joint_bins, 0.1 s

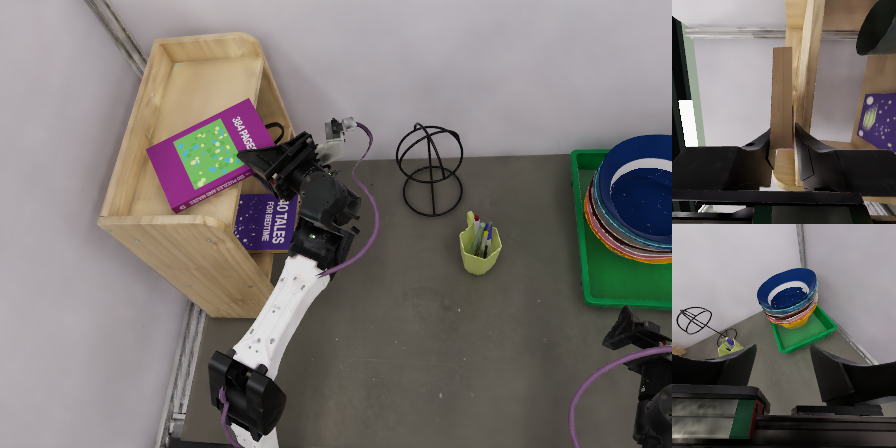R joints 1 33 34 -9 20 20, 279 -345 275, 94 -31 -13, -34 -89 -30, 86. L joints -23 112 108 24 -72 108, 486 296 459, 62 78 10, 7 7 -100, 25. Camera 2 -14 1154, 45 19 -87, 9 -98 -17

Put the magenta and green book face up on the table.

128 128 128 128 128 128 255 125 126 126 124 131 125 0
